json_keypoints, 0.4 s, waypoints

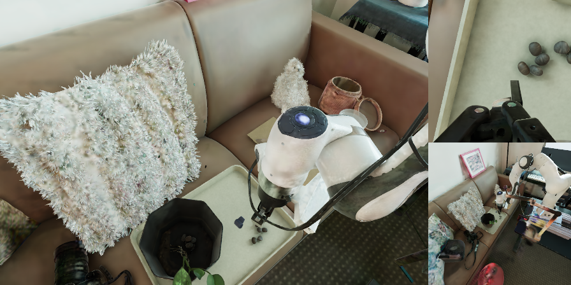R 488 76 91, -3 0 -100, -28 96 1, 45. Camera 381 338 697, 49 -39 -78, -60 -80 2
{"arm": {"points": [491.5, 75.5, 211.3, 497.3, 44.8, 91.0, 479.4, 107.1, 91.7]}}

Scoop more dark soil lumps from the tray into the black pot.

{"arm": {"points": [495.1, 76.5, 188.3, 500.6, 44.8, 68.2, 488.7, 108.9, 68.5]}}
